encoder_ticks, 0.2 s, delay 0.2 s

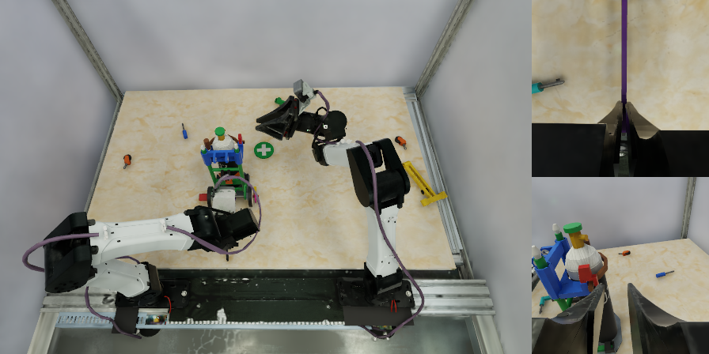R joints 20 121 71 83 -63 37, 414 -1 241, 8 96 26, 99 -5 -13, 23. L joints -68 78 48 -47 -30 -65, 146 101 68, 53 2 -85, 0 -100 -2, 5. Camera -158 -46 946, 49 4 -87, 1 -100 -4
2271,3430,2855,2997,1330,2465,23,1270,2940,2589,1510,1701,1309,5

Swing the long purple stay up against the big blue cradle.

2271,3430,2855,2997,1330,2465,22,1361,2952,2592,1578,1748,1448,0
